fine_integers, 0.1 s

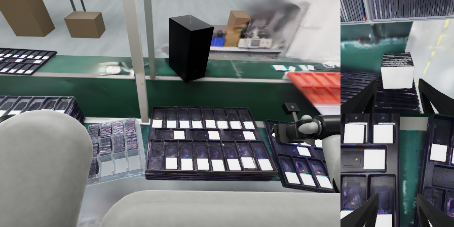R 469 -382 115, 53 0 -85, 0 -100 0, 47. L 374 475 17, -1 7 -100, -98 -21 -1, 51. Base. Camera 62 56 656, 69 -1 -73, 1 -100 2
46861,-38183,11510,30199,35,8587,4706,37376,47542,1693,-24025,19490,713,5142,0,0,0

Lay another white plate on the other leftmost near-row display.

46850,-38184,11510,30198,48,8593,4804,37376,47625,1669,-24025,19490,713,5254,0,-1,4
